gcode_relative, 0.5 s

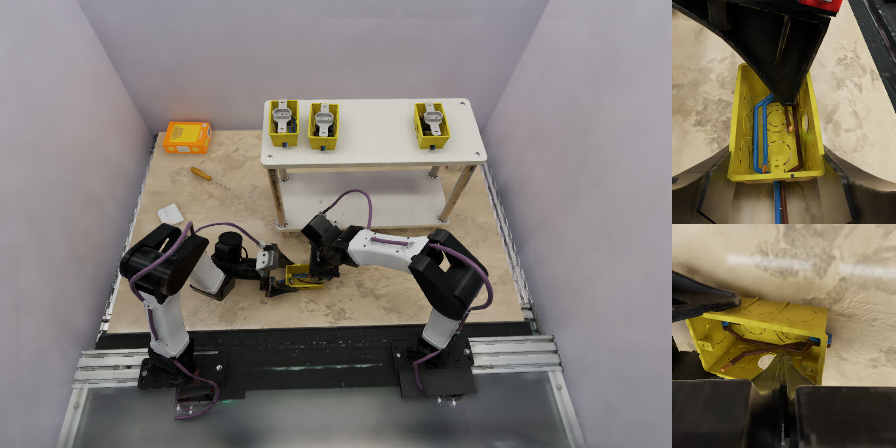R 214 -18 41, 23 32 -92, -4 -94 -34, 0. L 220 35 31, -6 -98 -18, -100 6 2, 60. Camera -166 -26 983, 50 -6 -87, -7 -100 3

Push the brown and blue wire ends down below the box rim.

T1 G91 G1 X1.6 Y-0.6 Z1.3 A-0.1 B-0.4 C-0.1 S0.0
T2 G91 G1 X0.0 Y0.0 Z0.0 A0.0 B0.0 C0.0 S19.5
